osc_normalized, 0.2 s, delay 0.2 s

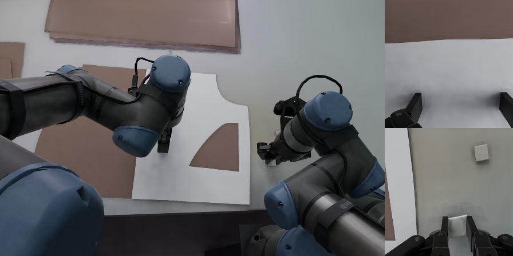R 240 -324 29, -1 0 -100, -9 -100 0, 23. L 330 -43 3, 0 0 -100, 100 -10 0, 88. Camera 1 7 866, 36 -13 -92, -5 -99 12

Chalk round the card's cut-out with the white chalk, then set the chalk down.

[0.001, -0.027, -0.014, 0.000, 0.000, 0.000, 0.99, 0.000, 0.000, 0.000, 0.000, 0.000, 0.000, -0.99]
